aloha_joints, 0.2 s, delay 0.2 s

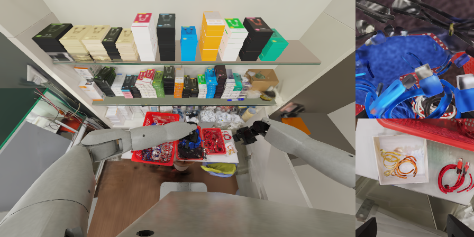R joints -20 -65 53 99 20 -9 63, 436 -364 188, -1 10 -100, 95 31 2, 59. L joints 47 28 -90 -90 -56 -31 65, 448 -11 143, 6 -1 -100, 24 97 0, 71. Torso joints -103. Base. Head 0 60. Camera 157 61 934, 51 1 -86, 2 -100 0
[0.825, 0.491, -1.573, -1.575, -0.981, -0.547, 1.141, 0.79, -0.354, -1.139, 0.920, 1.720, 0.354, -0.160, 1.103, 0.66, -0.103, 0.000, 0.000, 0.000, 0.000, 1.054]

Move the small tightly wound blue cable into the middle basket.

[0.785, 0.462, -1.584, -1.462, -1.067, -0.560, 1.077, 0.39, -0.354, -1.139, 0.920, 1.720, 0.354, -0.160, 1.103, 0.66, -0.103, 0.000, 0.000, 0.000, 0.000, 1.057]
